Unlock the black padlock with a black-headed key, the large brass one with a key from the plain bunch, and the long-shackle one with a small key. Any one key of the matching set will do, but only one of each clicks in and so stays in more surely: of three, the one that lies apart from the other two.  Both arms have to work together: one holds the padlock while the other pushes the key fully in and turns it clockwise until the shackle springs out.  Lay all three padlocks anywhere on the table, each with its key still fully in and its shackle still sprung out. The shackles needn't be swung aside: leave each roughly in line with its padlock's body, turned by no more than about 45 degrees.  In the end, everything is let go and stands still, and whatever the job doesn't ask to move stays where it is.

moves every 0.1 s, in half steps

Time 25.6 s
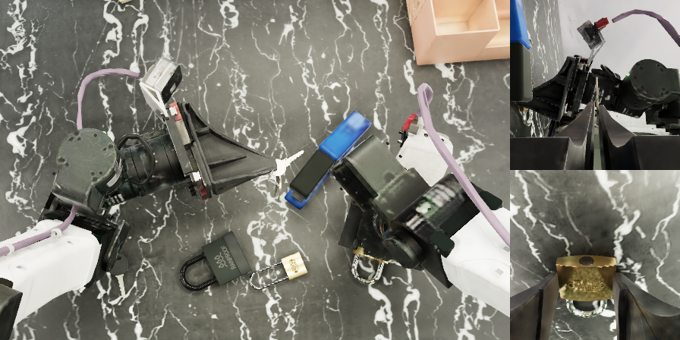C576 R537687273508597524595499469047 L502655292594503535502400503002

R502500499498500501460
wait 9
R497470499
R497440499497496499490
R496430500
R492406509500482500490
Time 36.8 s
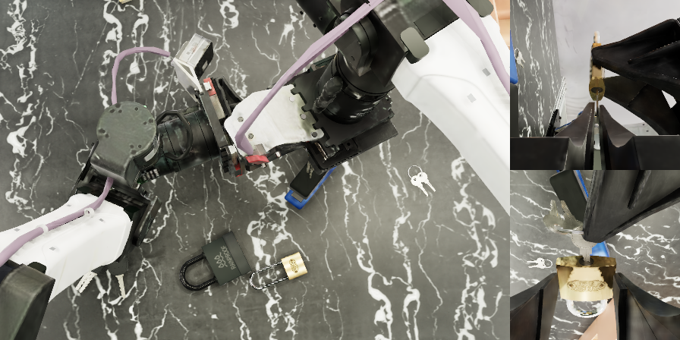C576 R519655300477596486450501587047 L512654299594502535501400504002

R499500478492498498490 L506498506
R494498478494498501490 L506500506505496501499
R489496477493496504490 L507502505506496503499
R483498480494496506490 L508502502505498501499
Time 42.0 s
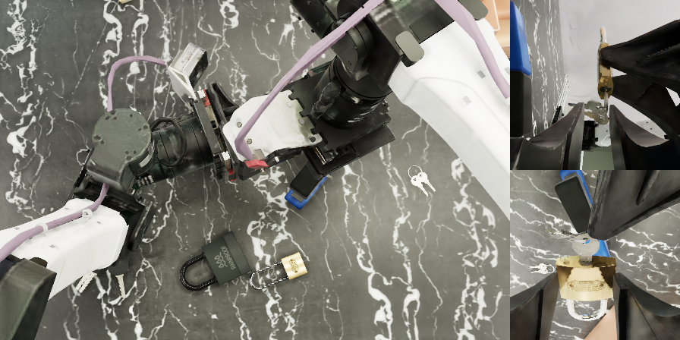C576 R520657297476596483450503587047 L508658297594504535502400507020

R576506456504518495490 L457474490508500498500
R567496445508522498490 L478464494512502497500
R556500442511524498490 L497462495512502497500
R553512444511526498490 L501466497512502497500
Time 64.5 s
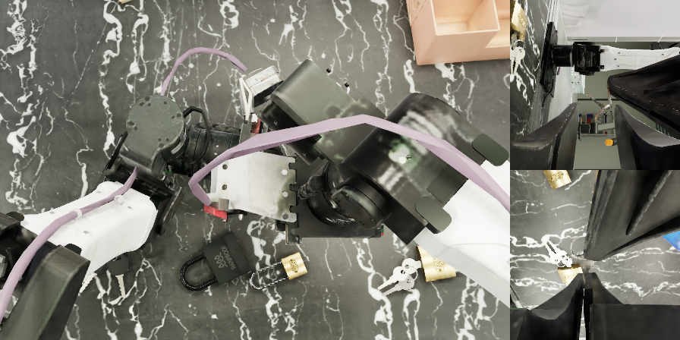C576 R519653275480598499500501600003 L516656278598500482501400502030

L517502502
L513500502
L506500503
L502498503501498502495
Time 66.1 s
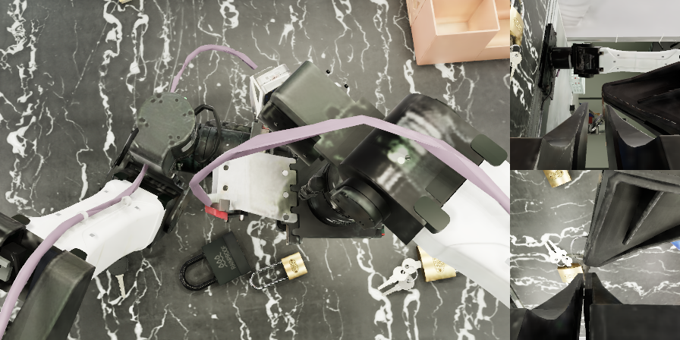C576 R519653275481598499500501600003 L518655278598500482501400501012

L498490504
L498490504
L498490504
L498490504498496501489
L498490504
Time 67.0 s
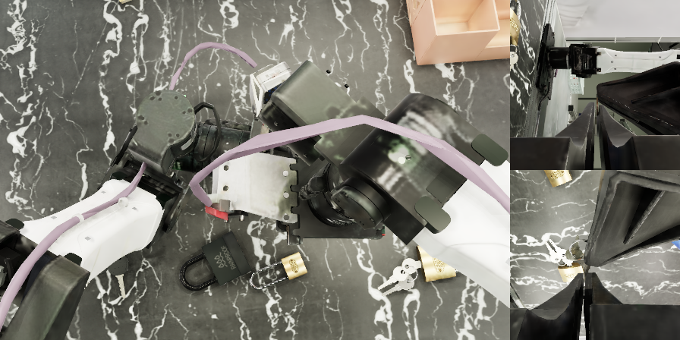C576 R519653275481598499500501600003 L518653278598501482501400502001

L497502502
hold
hold
hold
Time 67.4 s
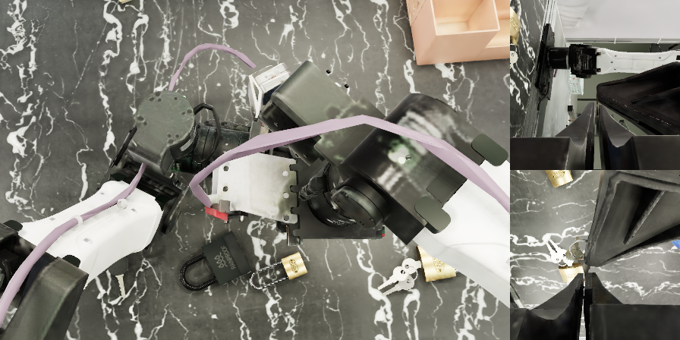C576 R519653274481598498500502600003 L518653278598501482501400502001

R498500504
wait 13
R498500501500500500514
R498500501500500500512
R498500501500500500510
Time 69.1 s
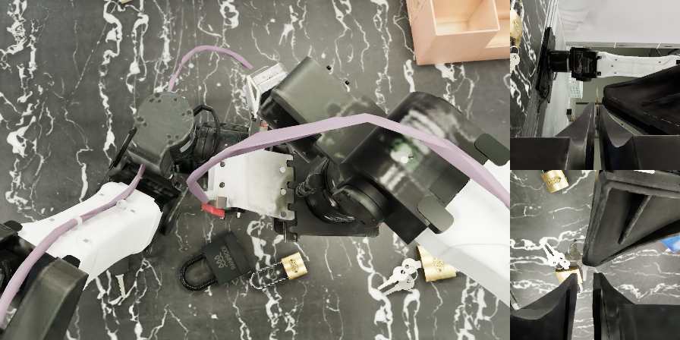C576 R517652276478597501500499600014 L518654278599501485502400504001

R509506495 L500498496
R515510489495500491500 L499496494503506498500
R515510489495500491500 L499496494503506498500
R523504489495500491510 L475496496503504498500
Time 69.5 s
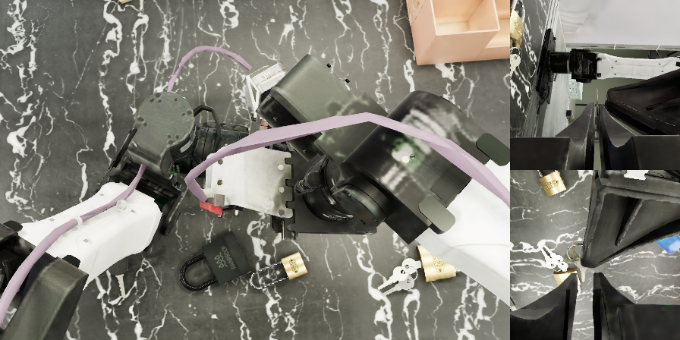C576 R517651276477597501500499600016 L518654278599502485502400504001

R532498491496500493510 L450496497503500498500
R532496488496496493534 L441496509504484500500
R531496486497492495527 L444488519506468499500
R514510485498486497519 L460472526511456496500
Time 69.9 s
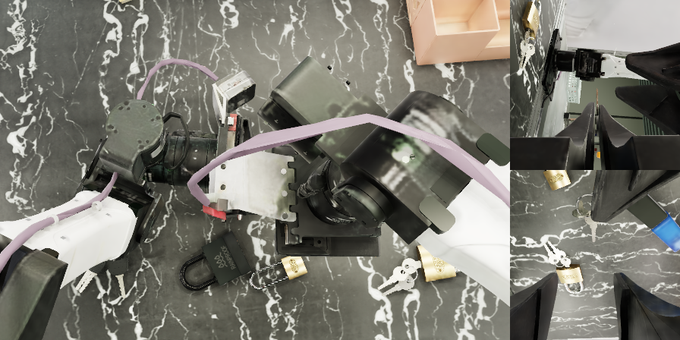C576 R518651275479598499498500600050 L510658280600504494504401510001

R499526482498482497500 L471462533518448494500
R485538479499478498500 L471464542518444494500
R471546478500476500500 L465468548516440495500
R461552476501474502500 L457470550514438496500
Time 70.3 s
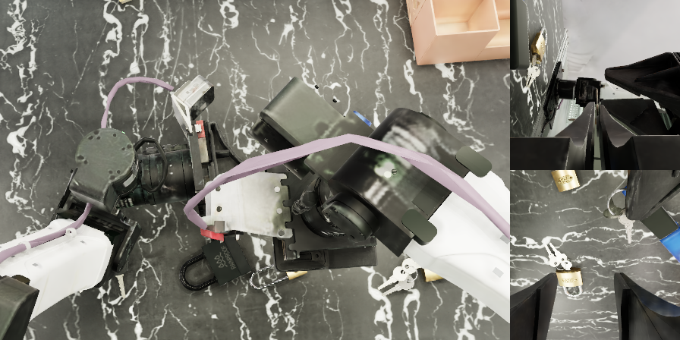C576 R517656272481598497491501600050 L505658283598505518504400509001

R460556479501474502500 L450468550517436497500
R461560481500474500500 L443466549517436497500
R463564480500476500500 L438464548517436497500
R466566481500476500500 L431466545517436497500
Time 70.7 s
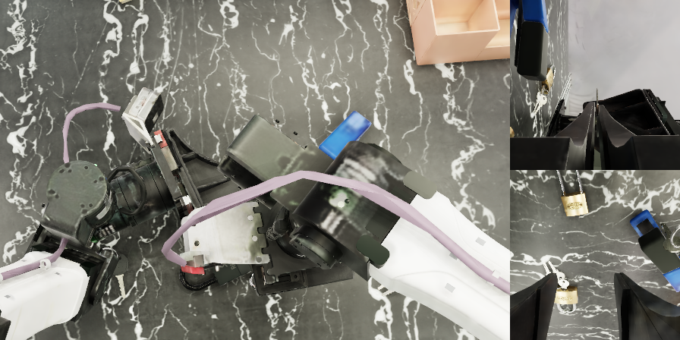C576 R511663269481598495480501598050 L497658288589508546504401510001

R470568480501478502500 L426466541517436497500
R476568486501482502500 L423466535520440498500
R481564490501486502500 L426464532520444498500
R484554493501488502500 L434462527520452498500
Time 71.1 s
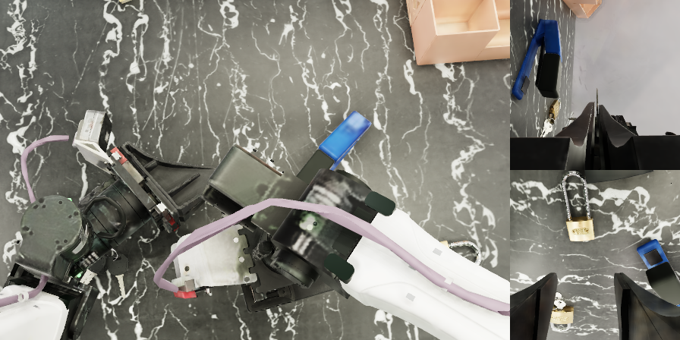C576 R508671266481598493473501596050 L487660291573510568503401510001

R488546495501490502500 L445460521519460496500
R494540497500492500500 L453460515519468496500
R498536497500494500500 L460462514517474497500
R500534496 L465462511517478497500
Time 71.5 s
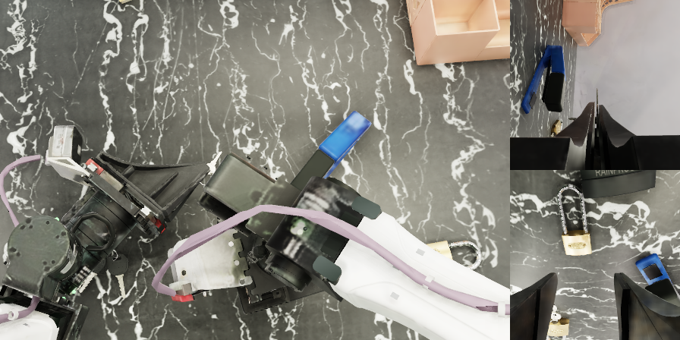C576 R507675266481598494472500596050 L481660292562509578503401510001

R501532495499494498500 L468462509517480497500
R501530495499494498500 L471464505517482497500
R502530492499494498500 L472464504515484498500
R505530493499494498500 L475464505515484498500
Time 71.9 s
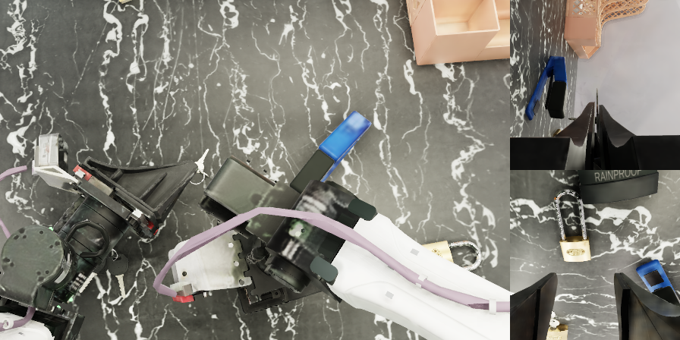C576 R506677266480598494471500596050 L478660292556509582503400509001

R505524493499494498500 L481462507517488497500
R503520494499494498500 L487466505514492496500
R503516494498494497500 L493468504514496496500
R505516493498494497500 L494470501512496497500
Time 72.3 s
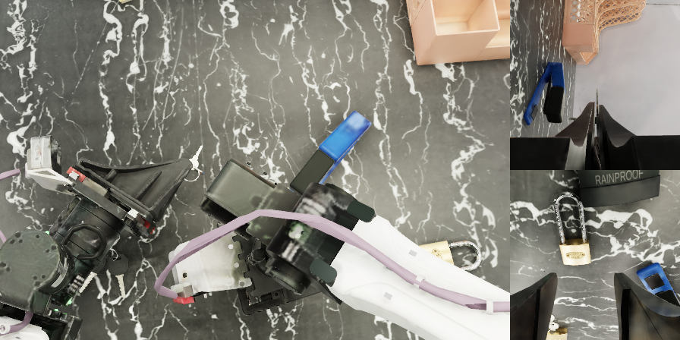C576 R506678266480598494471500596050 L477659293554508584502400508001

R505516493498496497500 L494470501512496497500
R506514494 L494472501512496497500
R506514494 L497472502512498497500
R504512495 L497476502511500498500
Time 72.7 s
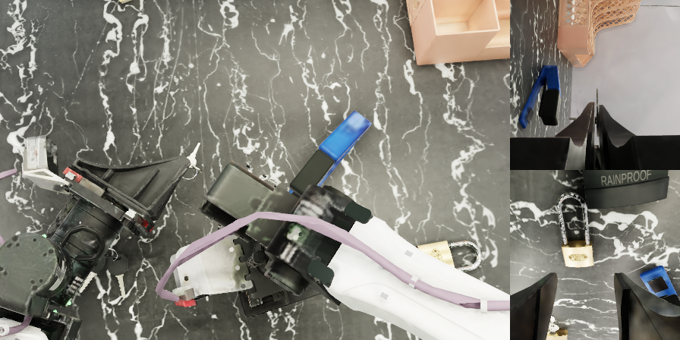C576 R507680265481598493470501595050 L476656293553505585501400505001

R501506497 L498486501506500499500
L500494500
hold
L502504499
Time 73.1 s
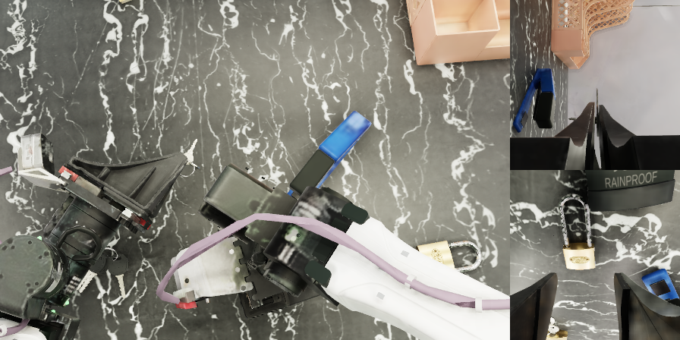C576 R507680265482598493469501595050 L475655293552502585501400502001

L502504499
L502504499
L502504499
L502504499
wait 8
R499506498500498500500
R499512494500494500500
R497520490500492500500
R497526488500492500500
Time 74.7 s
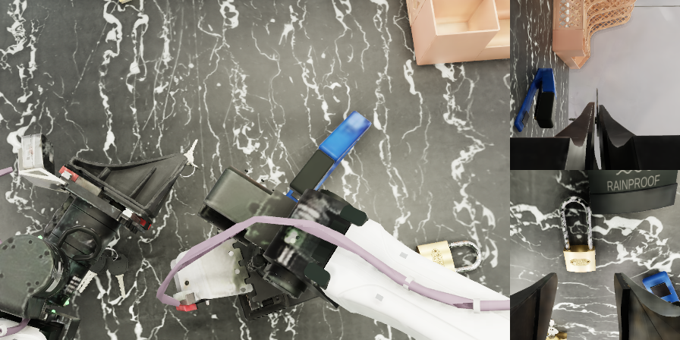C576 R507681265481598493468501595050 L475655293552503585501400502001

R497522490500492500500
R497522495
R497522499
R499526498
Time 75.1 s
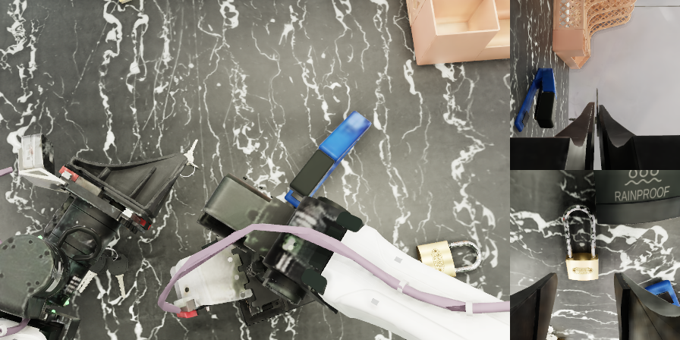C576 R506683264481598493466500594050 L475655293552503585501400502001

R501524497
R501522497
R499520498
R499516498
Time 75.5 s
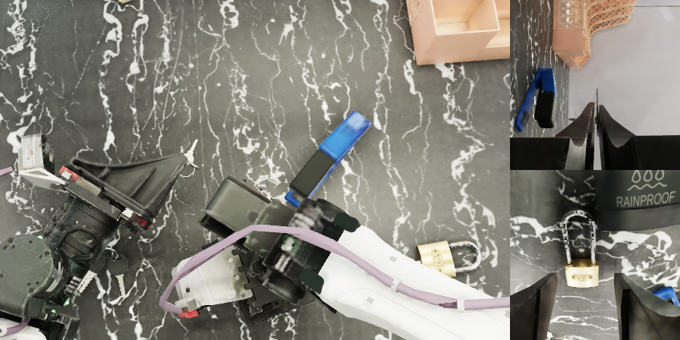C576 R506685264481598493466500594050 L475655293552503585501400502001

R501514497
R502512496
R502510496
R502510496
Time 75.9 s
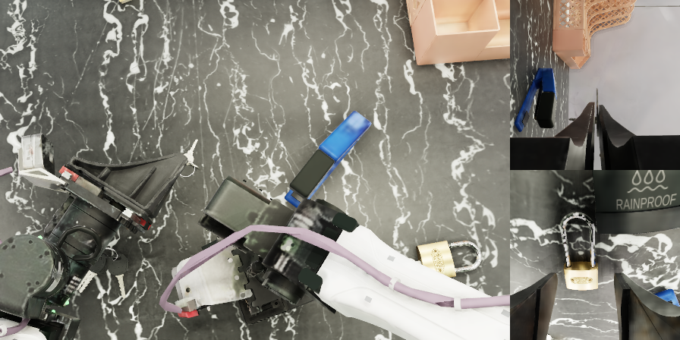C576 R506686264481598493466500594050 L475655293552503585501400502001

R501508497
R502508496
R501506497
hold
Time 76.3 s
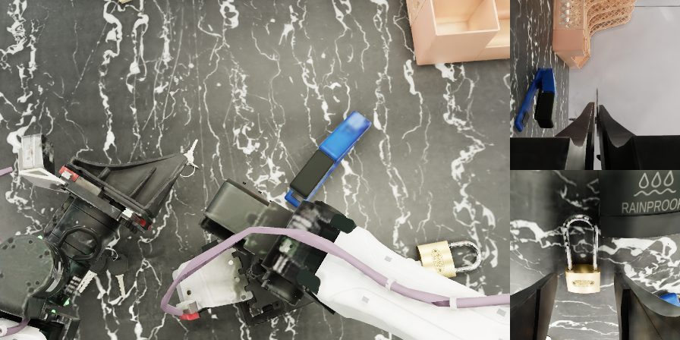C576 R506687263482598492465501594050 L475655293552503585501400502001

hold
hold
R500498500500500500460
R500498500500500500460
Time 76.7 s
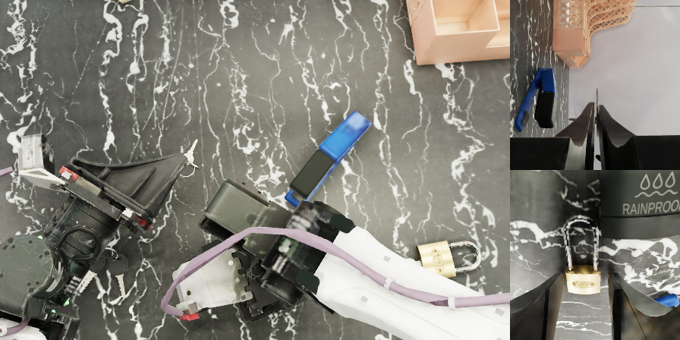C576 R506687263482598492465501594034 L475655293552503585501400502001

R500498500500500500461
R501498502500500500473
R501498502500502500473
R501498502500502500473
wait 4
R498468501
R499438503500504500490
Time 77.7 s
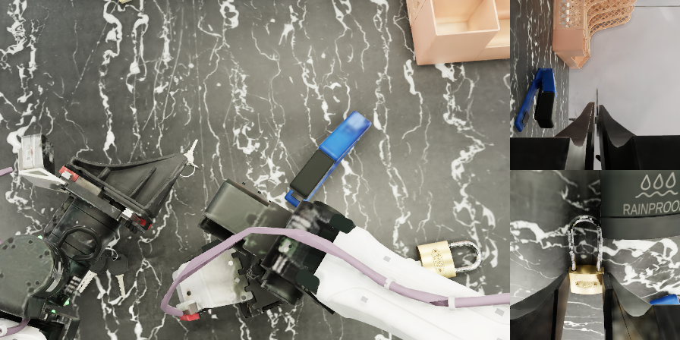C576 R506687263482598492465501594029 L475655293552503585501400502001

R498432504
R500414507500518500490
R508406507501532497490
R514410508500546496490
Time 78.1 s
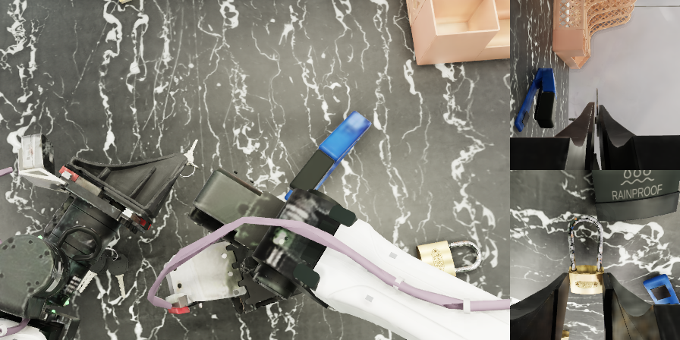C576 R505679264483598492470503595029 L475655293552503585501400502001

R521420513500554493490
R528440516499560491490
R532454519501564490490
R528460521501566490490
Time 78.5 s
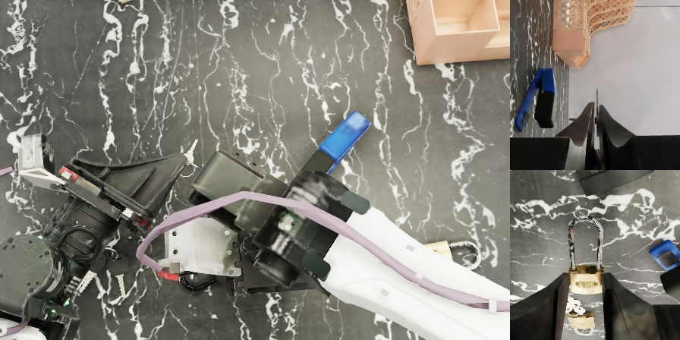C576 R507673265485599494494505600029 L475655293552503585501400502001

R524462521504566491490
R520462523505566493490
R519466524505566493490
R519468524504568491490
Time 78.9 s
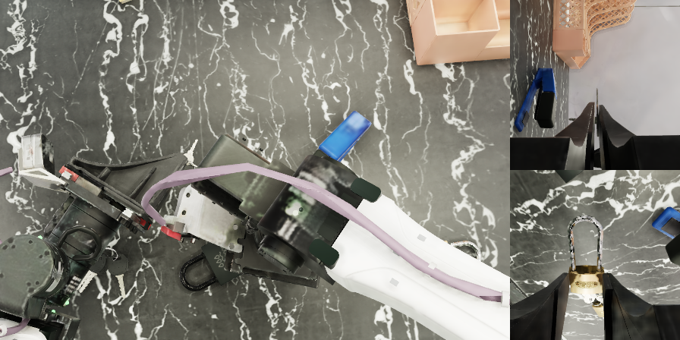C576 R509669266487599497521505598029 L475655293552503585501400502001

R517468525504568491490
R517472525504568491490
R519476524504568491490
R521478525504568491490
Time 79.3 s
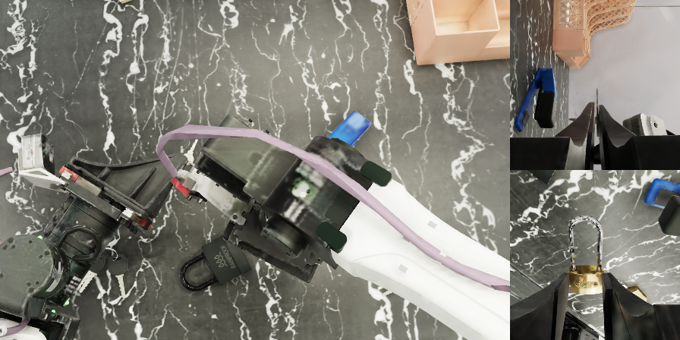C576 R510667268489599501548505588029 L475655293552503585501400502001

R518478527504568491490
R516476528507566492490
R514478529507566492490
R516478528507566492490
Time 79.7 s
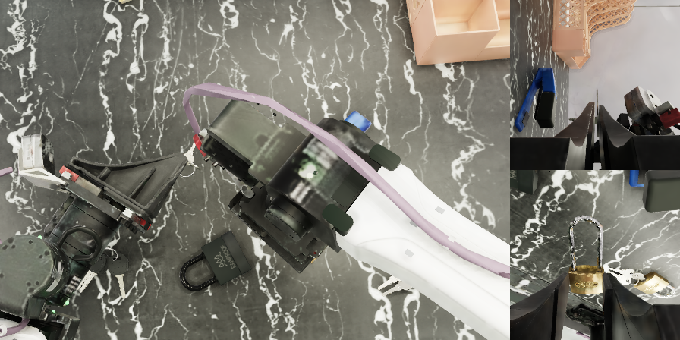C576 R511664270492600504570503571029 L475655293552503585501400502001

R516476528507568492490
R517476529507568492490
R517478529507568492490
R516478532508568491490
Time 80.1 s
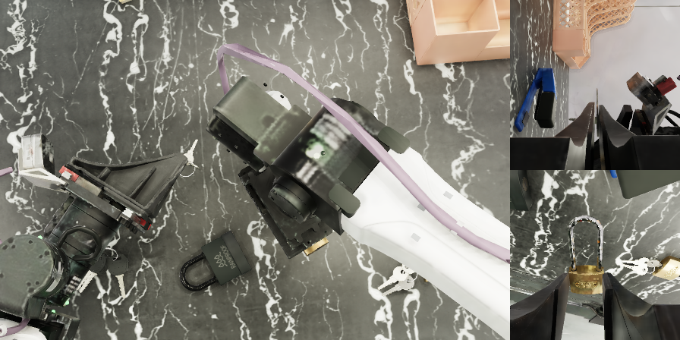C576 R511662272495600506587501549029 L475655293552503585501400502001

R518478531508568491490
R517478534509568492490
R519478533509568492490
R520478535511568491490
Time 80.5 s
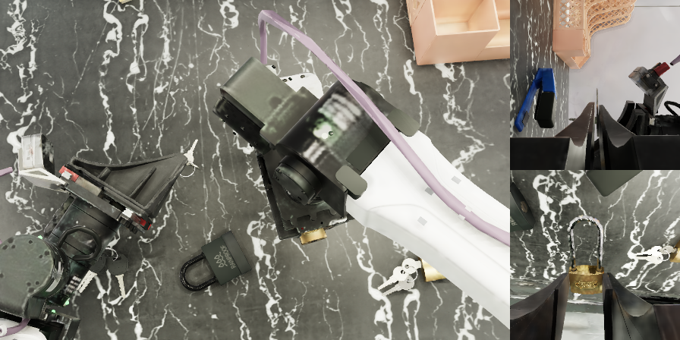C576 R512660275499600508597499523029 L475655293552503585501400502001

R519478537511566491490
R519480537512566493490
R522480538512566493490
R525480539514568492490
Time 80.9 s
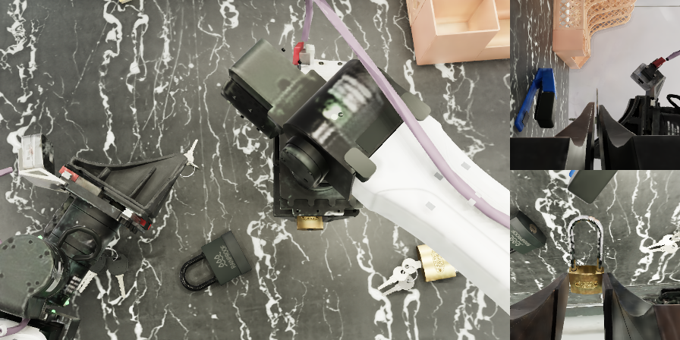C576 R513659279502599510600498495029 L475655293552503585501400502001

R523478540514568492490
R524478541514566492490
R525480543514566492490
R528480539514562492490 L526500485500508500500
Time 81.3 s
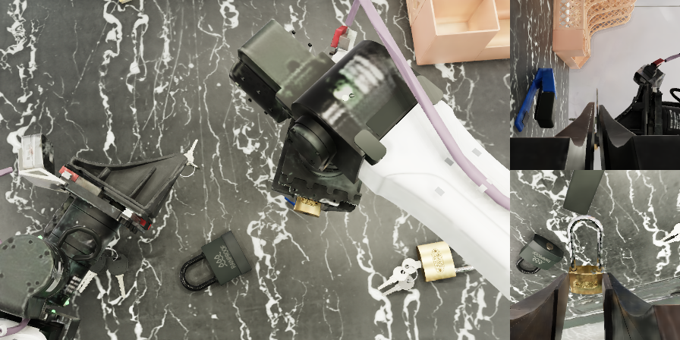C576 R513657283506599512595498468029 L475655293552503585501400502001

R528482537514556492490 L553500467500518500500
R526482533514552492490 L575500454500524500500
R523484528511538491490 L561500462500520500500
R522486526511534491490 L557500460500520500500
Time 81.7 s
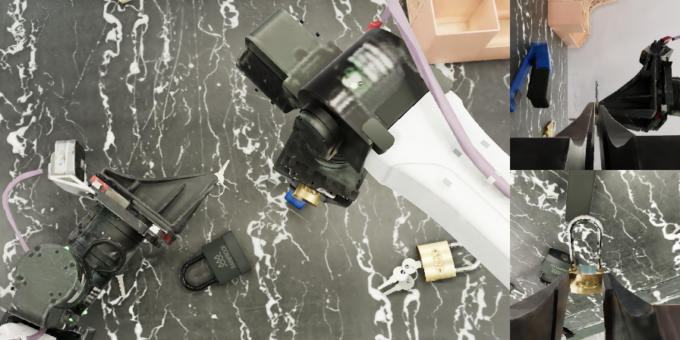C576 R514655285509599514587499450029 L485655288561503579501400502001

R524486525511532491490 L555500459500520500500
R524486525511532491490 L564500451500522500500
R523486524511530491490 L557500455500520500500
R521488520509522492490 L550500471500516500500
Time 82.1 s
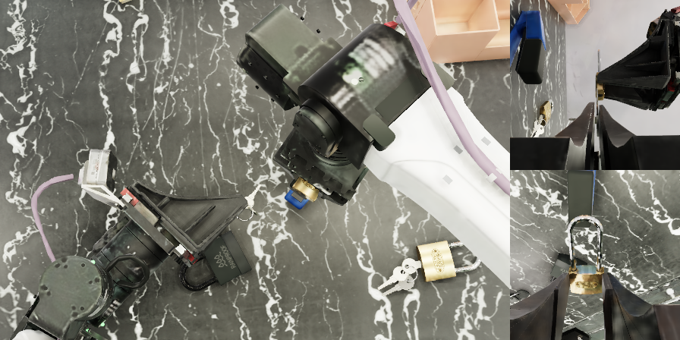C576 R514655286511598514581500441029 L493655281569503572502400502001

R521490516508516493490 L542500485500512500500
R520490514507512492490 L542498492500510500500
R519490512507510492490 L540500497500510500500
R518490511507508492490 L536504502498508501500
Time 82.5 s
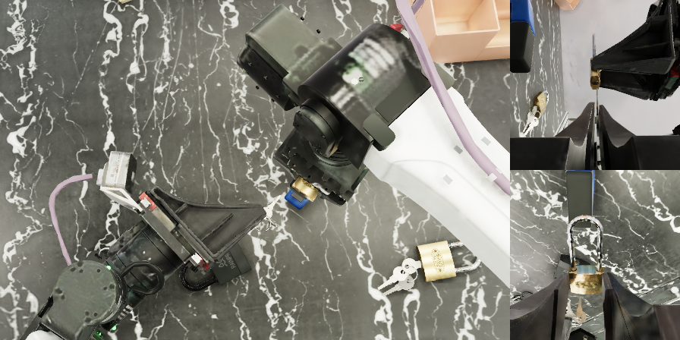C576 R514655286511598514579500439029 L498654278573501568501400501001

R518490511507508492490 L532510502497506502500
R516490512507506492490 L529510502497506502500
R516490512507506492490 L529508502498506501500
R515490510507506492490 L529508502497506502500
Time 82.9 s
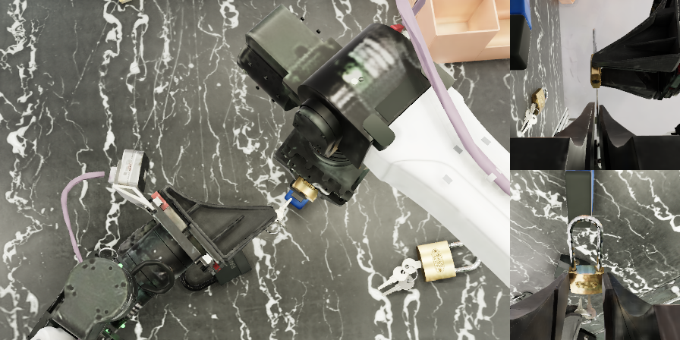C576 R514655286512598514578499438029 L501654278575502566501400501001

R515490510507506492490 L525508504
R514490508508506493490 L518506503
R510494506504504495490 L515506505
R506498503 L512508505
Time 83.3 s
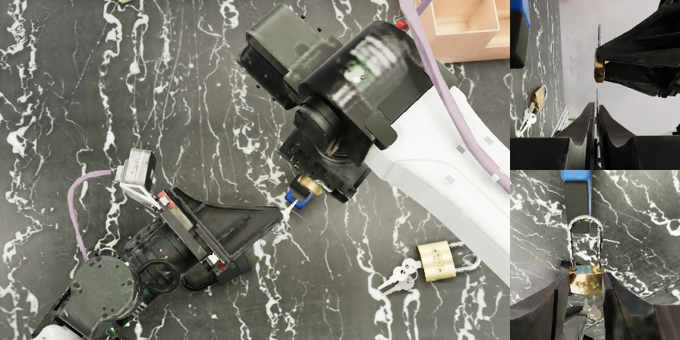C576 R516654287515597516577499436029 L503654278576502565501400501001

L512506505
L512506505
L510506506
L505506504
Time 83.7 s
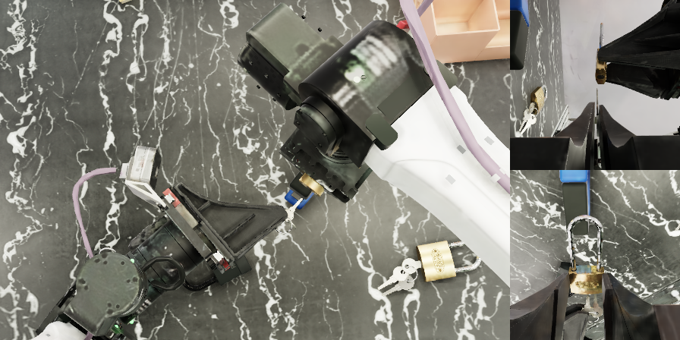C576 R516654287516597517577498436029 L504655278576503565502400502001

L501506502
hold
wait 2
L502496503503498498500
L506494506505498497500
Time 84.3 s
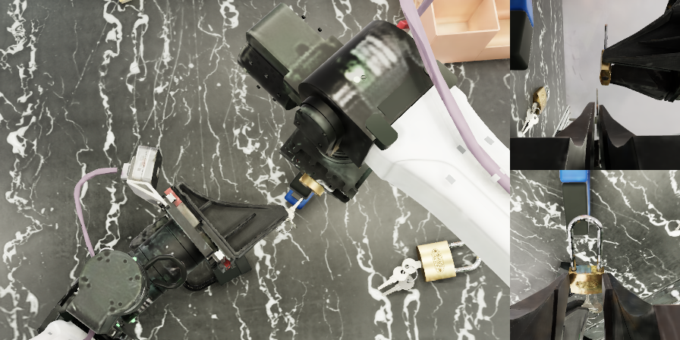C576 R516654287516597517577498436029 L504656278576504565503400503001

L507490508508498493500
L508482509511496491500
L506476506511496491500
L502474503509498492500
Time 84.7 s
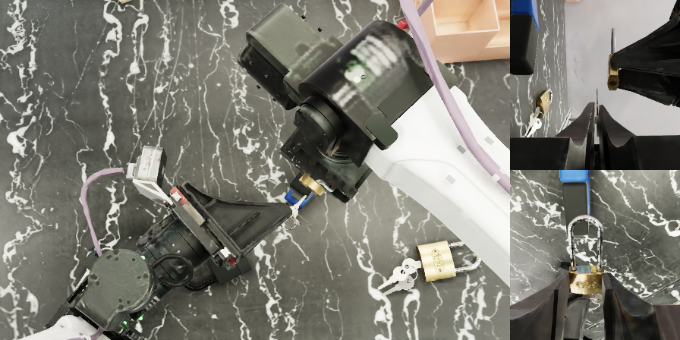C576 R516654287516597517577498436029 L505657279575503566502400502001

L501474502509498492500
L499476503508500493500
L499478503508500493500
L498480501506500494500
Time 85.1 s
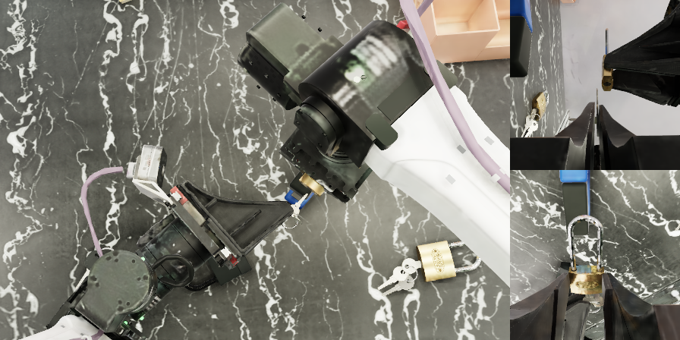C576 R516654287516597517577499436029 L505656279575501566501400501001

L498484501505500497500
L498490501
L498494501
L498494501
L498494501
L500494500
L500494500
L500494500
L500496500
L500496500
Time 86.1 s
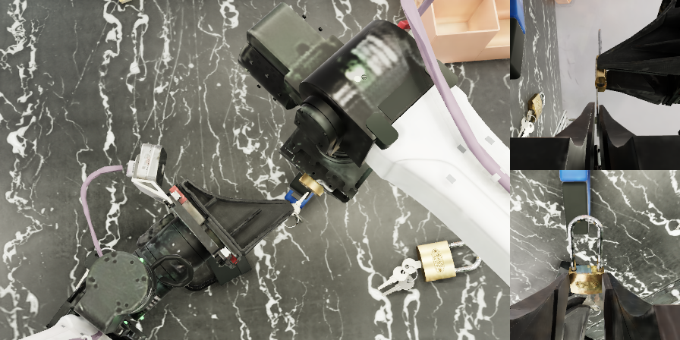C576 R516654287515597516577499436029 L506654280575499566500400499001

hold
hold
hold
hold
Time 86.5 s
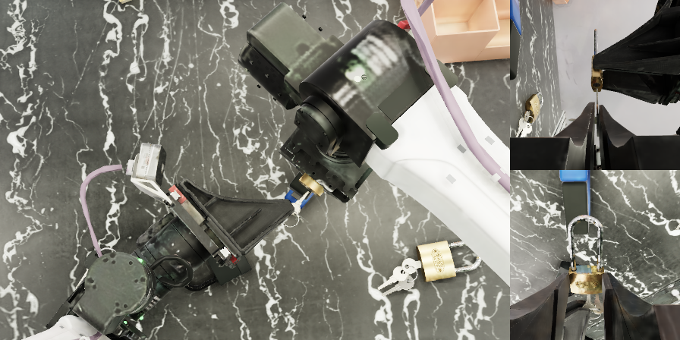C576 R516654287515597516577499436029 L506654280575499566499400499001

L500504500
L500504500
L500504500
L500504500
L500504500
R501500497
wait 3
R501500495
R500500496
R499500494
R498500492
R497500490
R496502489
R496500489
R496500489
R497500490
R498502492
R498502492
R498500492
R498500492
R498500492
